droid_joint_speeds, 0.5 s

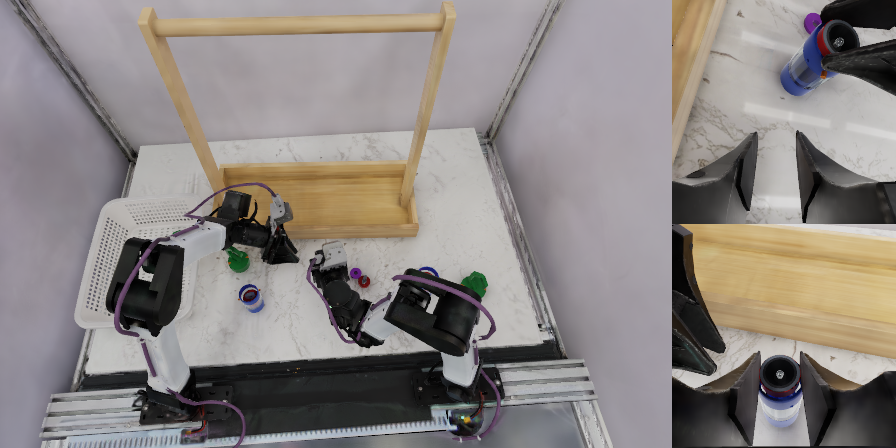R joints 58 109 33 70 48 2, 315 -19 96, 98 19 -8, 19 -98 1, 32. L joints -18 114 67 -15 58 37, 340 59 56, -2 -89 -46, -93 -15 33, 30. Camera -105 -36 965, 50 -2 -87, -6 -100 -1

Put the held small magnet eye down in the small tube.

[0.00, -0.07, 0.01, -0.08, 0.00, 0.00, 0.46, 0.00, 0.00, 0.00, 0.00, 0.00, 0.00, 0.64]
